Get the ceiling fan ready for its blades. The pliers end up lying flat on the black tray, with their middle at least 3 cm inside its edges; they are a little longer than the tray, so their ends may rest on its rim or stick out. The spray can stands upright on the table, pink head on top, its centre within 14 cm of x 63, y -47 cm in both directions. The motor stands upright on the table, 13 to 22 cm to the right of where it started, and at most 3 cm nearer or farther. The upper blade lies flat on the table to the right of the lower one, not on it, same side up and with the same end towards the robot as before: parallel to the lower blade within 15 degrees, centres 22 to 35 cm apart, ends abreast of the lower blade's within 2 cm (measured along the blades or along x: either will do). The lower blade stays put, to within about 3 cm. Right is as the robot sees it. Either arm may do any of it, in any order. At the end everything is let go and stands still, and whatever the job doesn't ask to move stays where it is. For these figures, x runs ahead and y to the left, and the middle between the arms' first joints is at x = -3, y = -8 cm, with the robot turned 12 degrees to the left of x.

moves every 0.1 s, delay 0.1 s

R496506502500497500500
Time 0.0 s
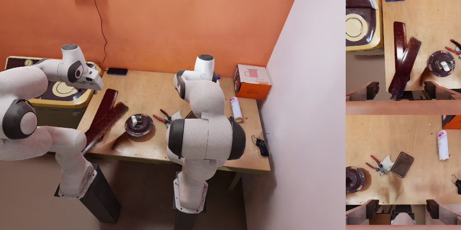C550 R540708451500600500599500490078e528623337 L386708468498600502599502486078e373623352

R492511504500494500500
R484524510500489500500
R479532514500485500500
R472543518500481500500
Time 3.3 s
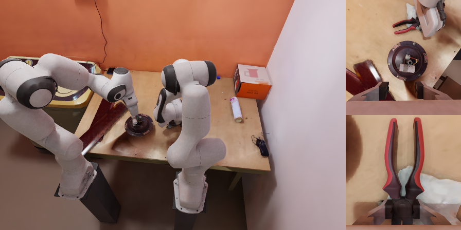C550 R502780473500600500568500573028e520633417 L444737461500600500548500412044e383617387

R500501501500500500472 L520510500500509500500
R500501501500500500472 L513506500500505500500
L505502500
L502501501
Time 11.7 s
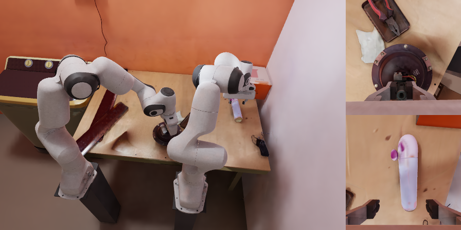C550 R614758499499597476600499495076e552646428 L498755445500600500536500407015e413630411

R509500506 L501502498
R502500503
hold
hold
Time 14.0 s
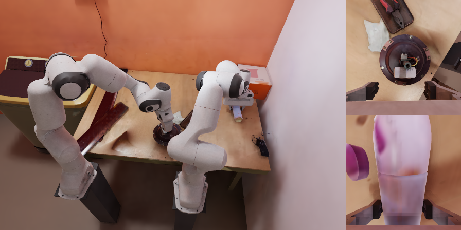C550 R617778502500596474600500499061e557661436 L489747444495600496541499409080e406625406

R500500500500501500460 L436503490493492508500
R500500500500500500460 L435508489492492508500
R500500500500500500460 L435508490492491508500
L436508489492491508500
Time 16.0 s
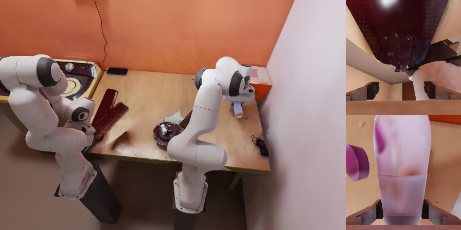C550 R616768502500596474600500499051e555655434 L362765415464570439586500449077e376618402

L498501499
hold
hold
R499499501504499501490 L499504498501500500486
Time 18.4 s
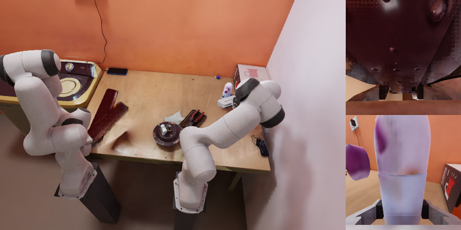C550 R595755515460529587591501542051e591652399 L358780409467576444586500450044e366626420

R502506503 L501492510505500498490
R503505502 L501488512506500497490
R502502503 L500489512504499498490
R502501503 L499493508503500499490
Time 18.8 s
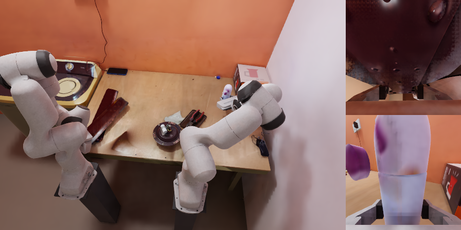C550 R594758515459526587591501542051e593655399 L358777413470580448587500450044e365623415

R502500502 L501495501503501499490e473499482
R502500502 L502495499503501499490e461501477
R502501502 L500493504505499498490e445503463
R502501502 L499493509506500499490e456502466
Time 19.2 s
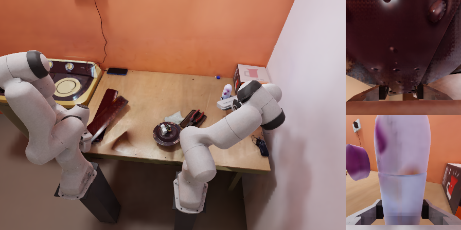C550 R594758515459526587591501542051e593655399 L359776413471580448586499450044e359623410

R502501501 L499492512506500500490e470501470
L497493512506500501490e483499476
L495495508504500501490e494498485
L498498502e504498498
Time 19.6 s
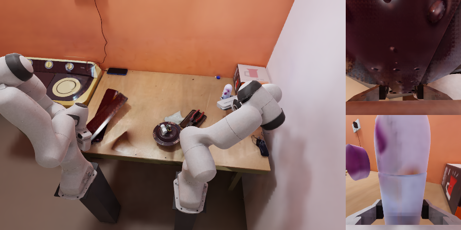C550 R595758515460526588591501542051e593656400 L359775415472583452587501450044e348624403

Le512497506
Le512497506
Le511497505
Le511497505
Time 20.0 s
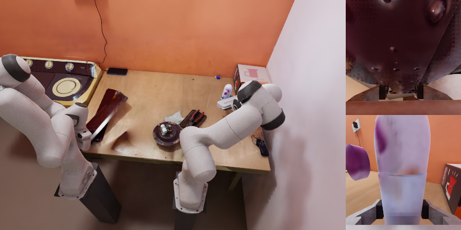C550 R595758516460526588591501542051e593656400 L359775415471583452586501450044e347624401

Le511497505
Le511497505
Le511497505
Le511497505
L506500501500499500490
L512500502500498500490
R500500500500500500514 L528500504499496500490
R500500500500500500511 L537500505498494501490
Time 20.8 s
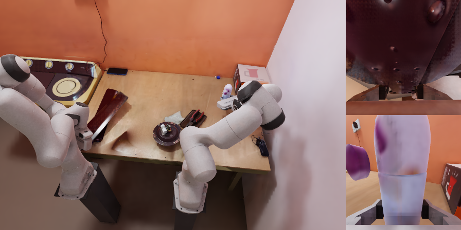C550 R595758516460526588591501542051e593656400 L362775416472583452588501452044e346625403

R500500499500500500511 L548499507498493501490
L552500508498492501490
R503496494500500500515 L554500507498492501490
R505494489500500500515 L554500507498492501490
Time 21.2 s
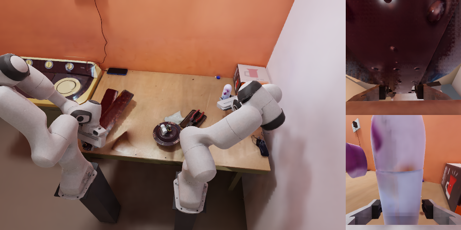C550 R595758515460526588591501542063e593656400 L379774418477582448592501460044e340630411

R509490478500500500509 L554500507498491501490
R510489473 L554501507498491501490
R511488471 L554501507498492501490
R509489473 L555501507498492501490
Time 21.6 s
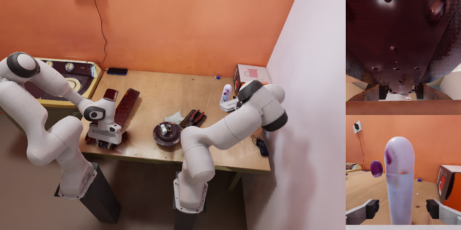C550 R599755508461526588591500541078e592651395 L402774421483581443596501473044e340640428

R506492480 L554503507498491500490
R503494486 L553506507498491500490
R500497494 L549508506498493501490e532519531
R499499497 L547509506498495501490e536517527
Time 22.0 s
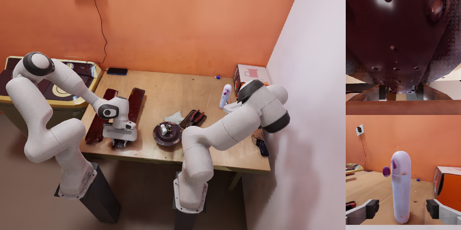C550 R603752500461526588591500541078e590647390 L428775424491579439599500486044e349650444

L537510504499497501490
L527510503
L511509501
L504507502
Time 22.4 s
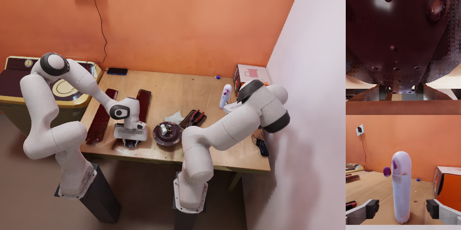C550 R602752500460526588591500541078e590646390 L442779426493578438600501490044e359656452

L500504499
L501503499
hold
hold
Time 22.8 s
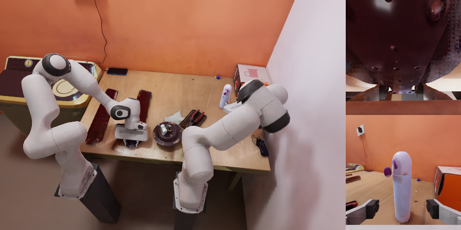C550 R602752500460526588591500541078e590646390 L442780426493578438600501490044e360657453

hold
hold
hold
hold
hold
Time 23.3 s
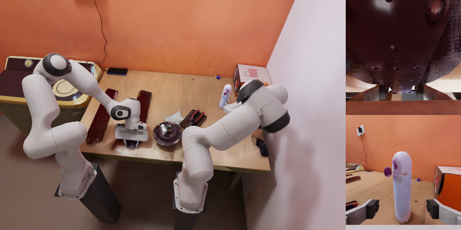C550 R602752500460526588591500541078e590646390 L442780426493578438600501490044e360657453

hold
L500500500500500500514
L500500500500500500512
L500500500500500500511
hold
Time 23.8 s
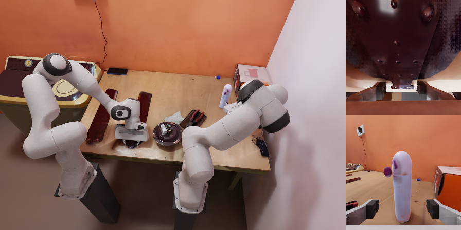C550 R602752499460526588591500541078e590646390 L442780426493578438600501490052e360657453

hold
hold
hold
hold
L499494500500500500526
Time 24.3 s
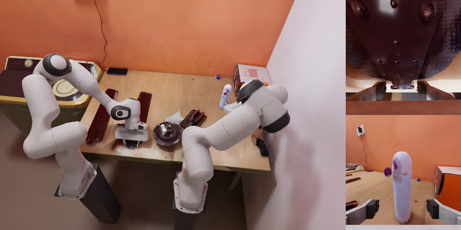C550 R602752499460526588591500541078e590646390 L442780426493578438600501490053e360657453

L499490500500500500526
L499478500500500500512
L498471500
L498465500
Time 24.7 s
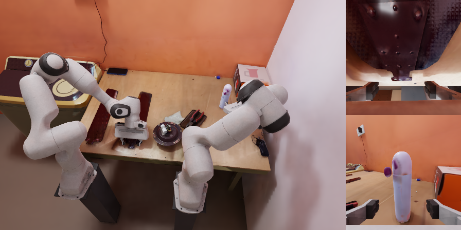C550 R602752499460526588591500541078e590646390 L443775426493578438600501491078e358654450

L497464500
L498471500e492479481
L498479500e496483484
L499491499
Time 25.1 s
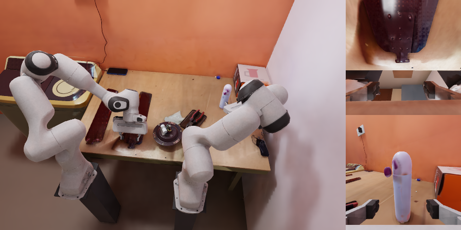C550 R602752499460526588591500541078e590646390 L442762426493578438600501491076e354647443

L499497499
hold
hold
hold
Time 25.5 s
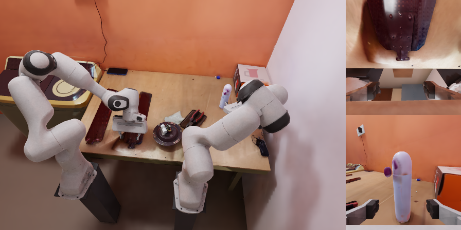C550 R602752499460526588591500541078e590646390 L442760426493578438600501491076e354645442

hold
hold
hold
hold
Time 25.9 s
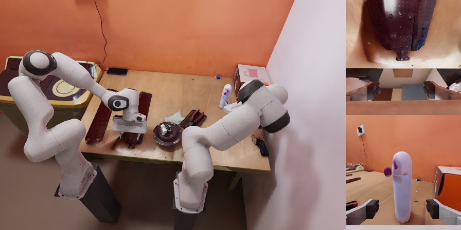C550 R602752499460526588591500541078e590646390 L442760426493578438600501490076e354645442

hold
hold
hold
hold
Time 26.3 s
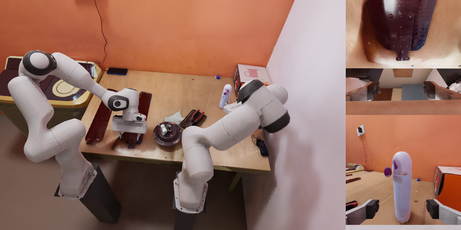C550 R602752499460526588591500541078e590646390 L442760426493578438600501490076e354645442

hold
hold
hold
hold
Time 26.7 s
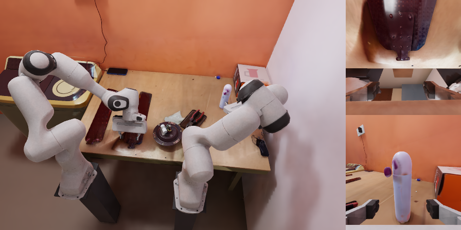C550 R602752499460526588591500541078e590646390 L442760426493578438600501490076e354645442

done
